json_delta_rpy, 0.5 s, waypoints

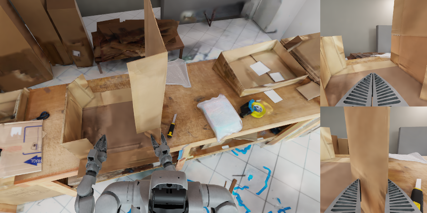R 438 66 101, 92 34 -21, 35 -94 0, 60. L 356 395 220, 98 -5 -21, -5 -100 0, 0. Camera -106 42 1309, 55 0 -84, 3 -100 2

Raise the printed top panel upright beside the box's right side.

{"right": {"position": {"x": -10.5, "y": -4.2, "z": 1.0}, "rotation": {"roll": 0.3, "pitch": 0.0, "yaw": 0.1}, "grip": 0.71}, "left": {"position": {"x": -2.3, "y": 5.7, "z": 0.1}, "rotation": {"roll": -0.2, "pitch": 0.0, "yaw": 0.0}}}
